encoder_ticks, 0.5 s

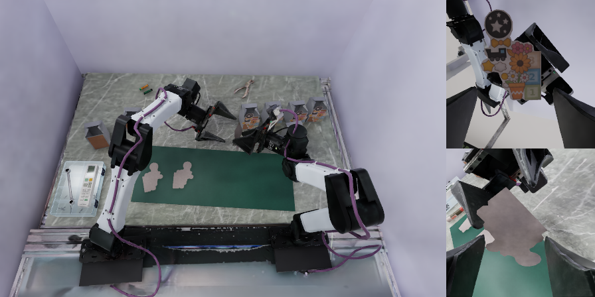R joints 10 79 24 46 -43 21, 318 -126 165, 60 80 -10, 68 -57 -45, 68. L joints -29 138 117 -59 68 -86, 343 -76 176, -39 -85 -36, 84 -49 25, 87. Camera -160 24 952, 48 -9 -87, -8 -100 6
2156,2952,2326,2576,1553,2288,68,1721,3618,3384,1380,2824,1066,87

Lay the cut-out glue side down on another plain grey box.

2152,2942,2330,2599,1545,2286,57,1721,3613,3393,1361,2836,1073,88
